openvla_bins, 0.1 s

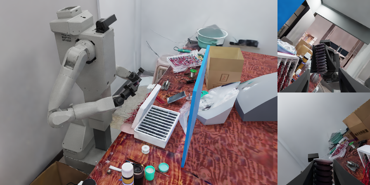R -14 -69 1838, 63 -65 43, 68 73 10, 28. L -25 -100 1935, 9 17 -98, -77 -61 -18, 42. Camera 1317, 0 -83 -56

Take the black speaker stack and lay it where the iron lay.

125 136 124 123 128 137 0 127 127 132 127 129 128 124
